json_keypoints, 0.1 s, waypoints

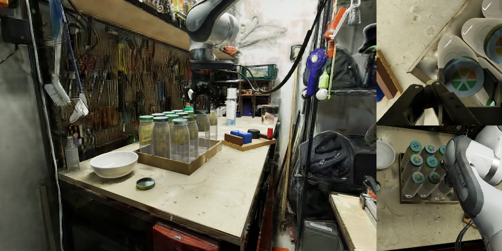R 597 -157 178, -2 1 -100, 79 61 -1, 51. Camera 311 492 262, 46 -87 -19, -88 -47 -1
{"arm": {"points": [599.5, -157.8, 298.0, 569.2, -178.4, 178.3, 625.4, -134.8, 177.7]}}

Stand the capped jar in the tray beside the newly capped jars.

{"arm": {"points": [608.3, -157.8, 279.4, 596.0, -167.5, 159.4, 621.0, -148.4, 159.5]}}
